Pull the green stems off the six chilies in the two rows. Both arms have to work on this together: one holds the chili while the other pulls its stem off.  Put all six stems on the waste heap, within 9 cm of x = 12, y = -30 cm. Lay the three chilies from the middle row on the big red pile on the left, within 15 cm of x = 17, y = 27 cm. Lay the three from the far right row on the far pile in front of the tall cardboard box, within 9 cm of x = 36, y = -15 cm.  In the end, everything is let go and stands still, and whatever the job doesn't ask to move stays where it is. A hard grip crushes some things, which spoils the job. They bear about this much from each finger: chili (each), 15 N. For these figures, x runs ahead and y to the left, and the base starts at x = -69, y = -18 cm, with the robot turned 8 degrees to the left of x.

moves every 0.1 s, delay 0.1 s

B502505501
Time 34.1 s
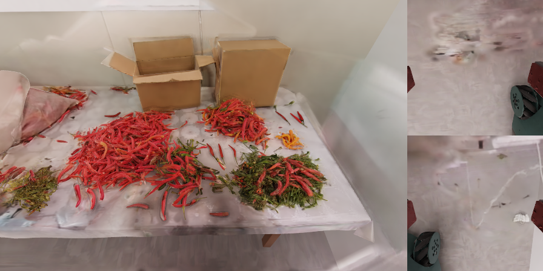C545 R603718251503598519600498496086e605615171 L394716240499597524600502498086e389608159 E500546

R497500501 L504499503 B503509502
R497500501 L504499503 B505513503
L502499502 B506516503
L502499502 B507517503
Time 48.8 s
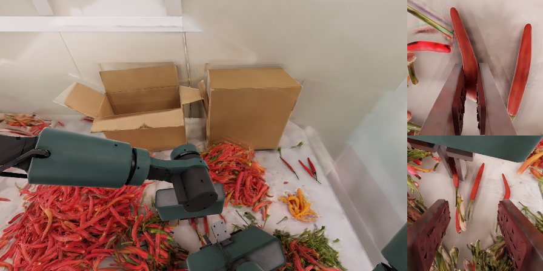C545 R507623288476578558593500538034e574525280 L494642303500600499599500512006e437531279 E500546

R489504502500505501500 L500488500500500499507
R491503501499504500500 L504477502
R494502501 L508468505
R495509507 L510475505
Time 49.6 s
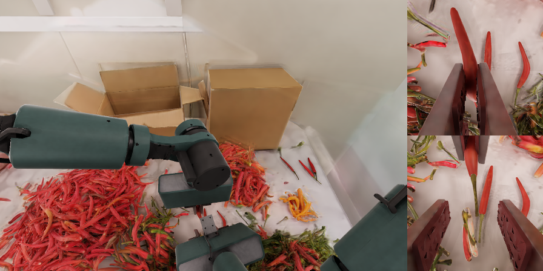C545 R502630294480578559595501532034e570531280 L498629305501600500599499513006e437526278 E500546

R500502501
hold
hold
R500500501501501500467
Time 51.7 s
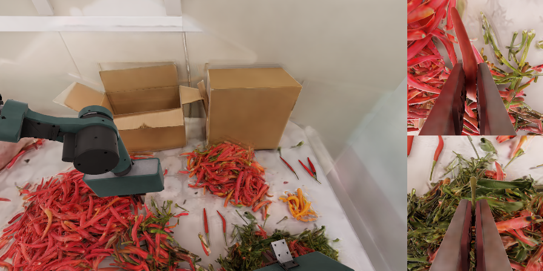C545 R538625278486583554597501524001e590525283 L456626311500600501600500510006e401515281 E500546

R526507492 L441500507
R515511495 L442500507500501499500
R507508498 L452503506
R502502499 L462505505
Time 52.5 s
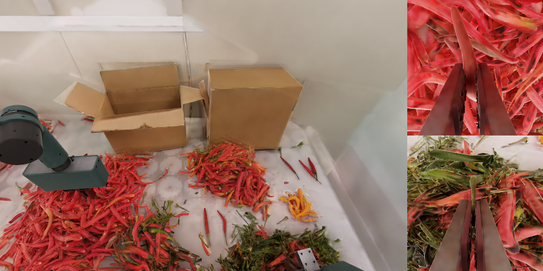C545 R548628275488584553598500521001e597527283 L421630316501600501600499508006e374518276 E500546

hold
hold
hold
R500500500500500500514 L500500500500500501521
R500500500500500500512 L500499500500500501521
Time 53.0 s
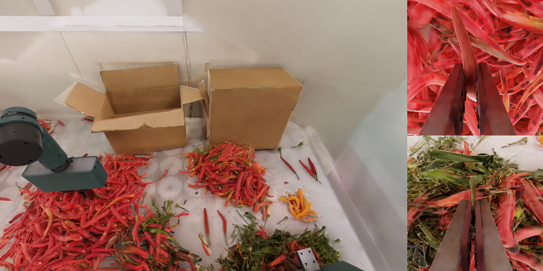C545 R548628275488584553598500521005e597527283 L421631316500600501600500508011e374518276 E500546

R499497501 L505491499500500500509
R498495501 L509483499
R495489501 L532487495
R492483502 L552494491
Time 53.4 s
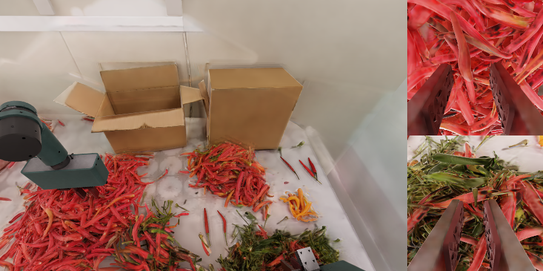C545 R547626275488584553598500521013e596526283 L424627315500600501600500508026e377516277 E500546

R481486505501500500500 L560500489
R473491508503501501500 L562502489
R468496509503501501500 L563503488
R467499509503501500500 L563504487
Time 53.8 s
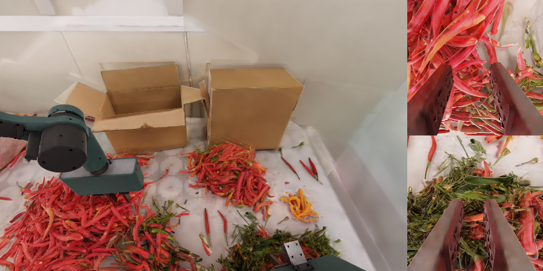C545 R538621278488583555598501521013e591523282 L450626311500600501600500508026e395515280 E500546

R466500509503501500500 L562504487e549513506
R466500508503501501500 L562504487e549516503
R467500508502501501500 L563505486500500501500
R469500508502501500500 L561505486
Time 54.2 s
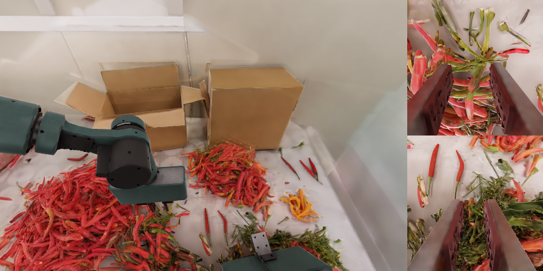C545 R524621282489580559598500519013e579524281 L476627305500600501600499508026e417520282 E500546

R473500507502501501500 L561507487
R478500505502501501500 L559510487
R486500504 L539515490
R491500502 L520519493e518523497
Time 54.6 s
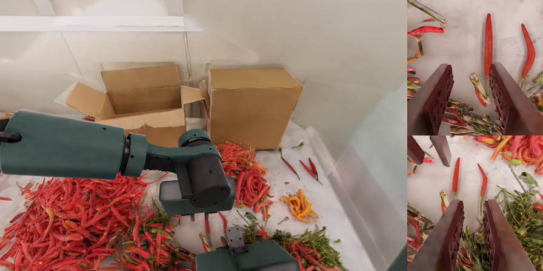C545 R514621285489578562599501517013e572526279 L501630300500600501600500508026e437527278 E500546

R496500501 L507512495e506514500
L501504497
hold
hold
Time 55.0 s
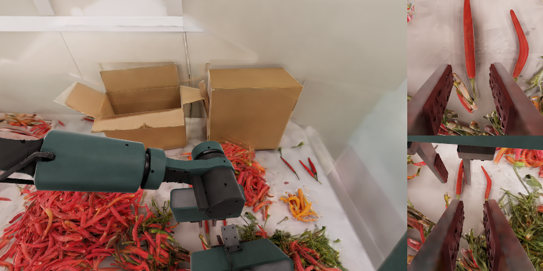C545 R512620286489578562599501517013e571526279 L504635299500600500600500508026e441533277 E500546

R500500499500500500519 L499505502499498500500
R500500500500500500519 L498511504499497500500
R500500500500500500507 L499513502
L500514500
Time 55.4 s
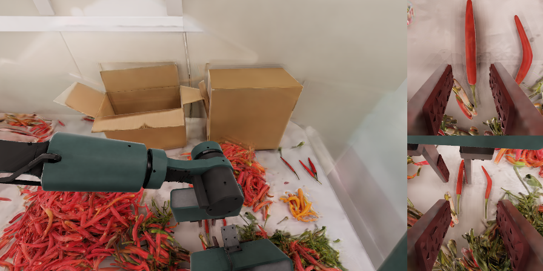C545 R512620286489578562599501517032e571526279 L503637300500600500599500510026e441535278 E500546

L500512500
L500511500
L500506500
L500502499
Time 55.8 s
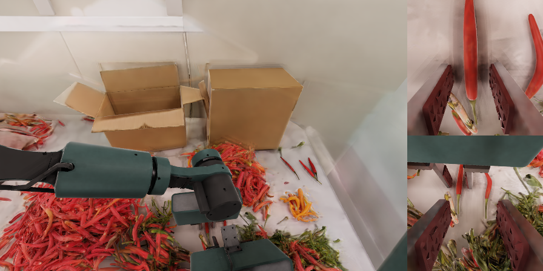C545 R512620286489578562599501517032e571526279 L503641300500600500599500511026e442538278 E500546

hold
hold
L500500500500499500481
L500500500500499500481
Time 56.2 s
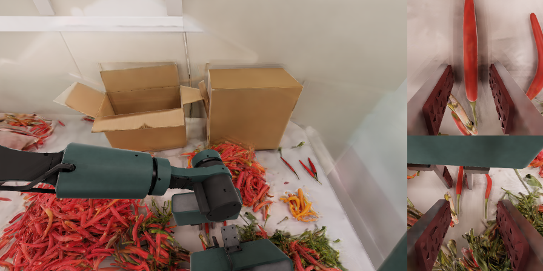C545 R512620286489578562599501517032e571526279 L503642300500600500599500511020e442538278 E500546

L500500499500500500493
hold
R499502501
R497503501501499500500
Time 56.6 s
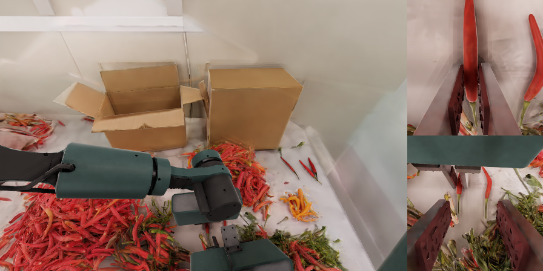C545 R512621286489578562599501517032e570526279 L503642300500600500599500511008e442538278 E500546

R493506502501498500500 L500494500
R490509503500497499500 L500488500
R492508503 L503477503
R495505502500499500500 L506469505
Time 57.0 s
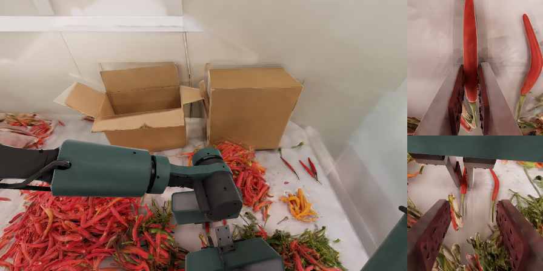C545 R509623287488578562598500519032e569528279 L504638300500600500599500511008e442536278 E500546

R496511507 L507476505
R496517513 L507485504
R497517513 L504493502
R498515511
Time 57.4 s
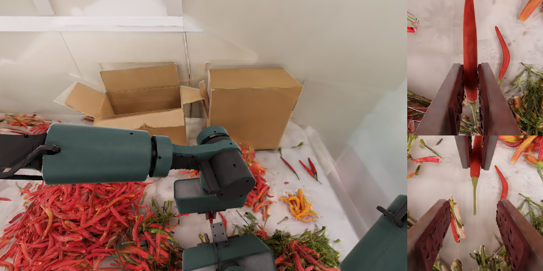C545 R507628290487578562598500520032e568532279 L506630302500600500599500512008e442533277 E500546

R499508506
hold
hold
hold
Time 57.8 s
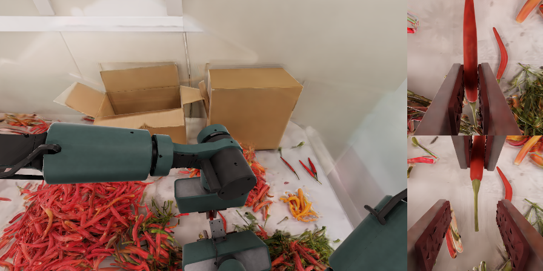C545 R507631293488577562598500520032e568534280 L506629302500600500599500512008e442533276 E500546

R500500501500499500468
R501500502499499501468
R501500501499500501483
hold
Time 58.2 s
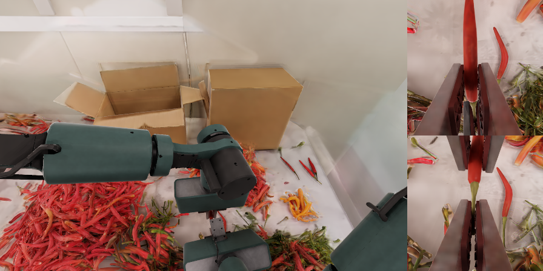C545 R507631293487578561598501521002e569534280 L506629302500600500599500512008e442533276 E500546

hold
hold
R501500495
R502499489
R506493485 L491498501
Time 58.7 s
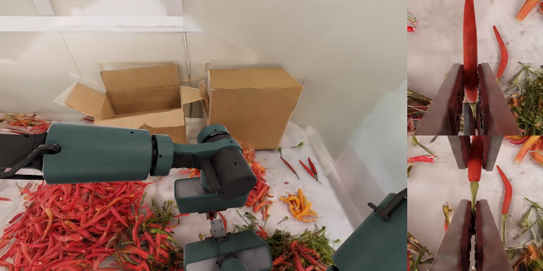C545 R508631292487578561598501520002e570534280 L506629302500600499599500512008e442532277 E500546

R510488483 L482495502
R527485483499499499500 L464492506
R542484482497499499500 L449490508
R552490485496500499500 L441493510500500500500
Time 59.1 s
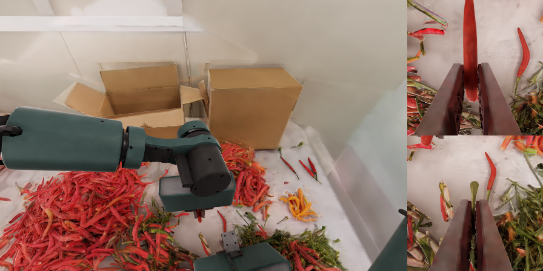C545 R515626284486579559598501522002e574530280 L495627303500600499599500510008e432528280 E500546

R555496488495500499500 L441497510500501500500
R550500490495500498500 L440499510
R543502492496500499500 L439499510500501499500e442497503
R528507495 L440499509e442500499
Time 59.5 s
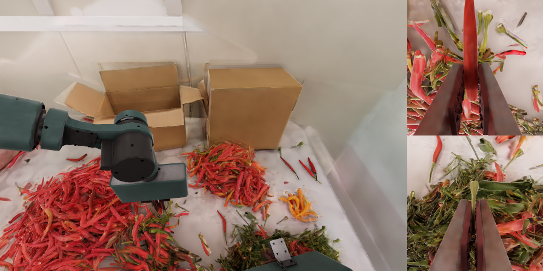C545 R537625278488583554598500522002e590526283 L470626307500600499600500509008e410521283 E500546

R515511495 L441500508
R507507497 L440500508500501500500
R502502499 L440499509
L451503507
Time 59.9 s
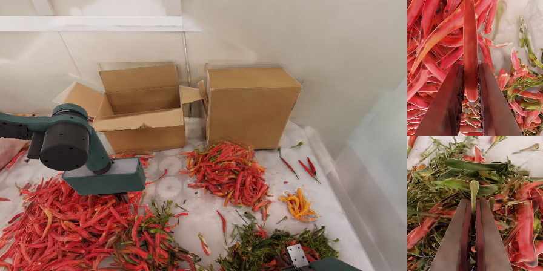C545 R543628277487584553597500522002e595528283 L444626312500600499600500507008e388521281 E500546

L461506505
L473510503
L483513503
L492509501
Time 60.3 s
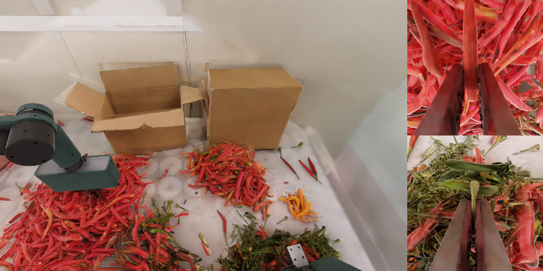C545 R543628277487584554597500522002e595528283 L429629314500600500600500508008e376523279 E500546

L498502500
hold
hold
R500500500500500500514 L500500500500501500518
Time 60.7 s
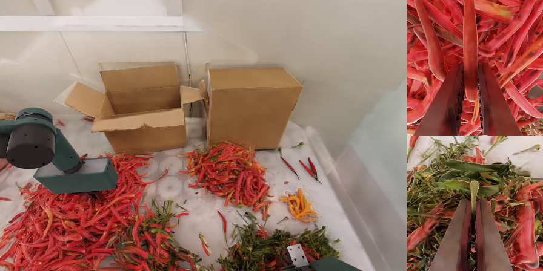C545 R543628277487584554598500522002e595528283 L428631314500600499600500508008e375524279 E500546

R500500500500500500512 L500500500500501500518
R500499500 L504492499500500500508
R500497500 L507485499
R498494501 L527488496
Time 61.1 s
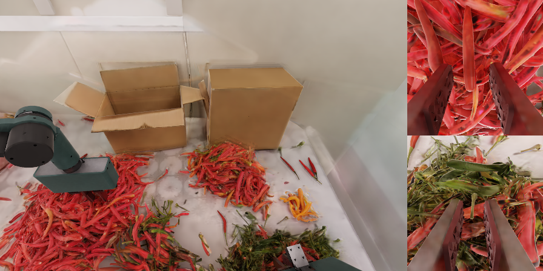C545 R543628277487584553597501522014e595527283 L429629314500600499600500507026e376523279 E500546

R497492501 L546492493501502500500
R495489502 L556498491500503500500
R493488503 L557502491500503500500
R487490505501502500500 L559504490500503500500
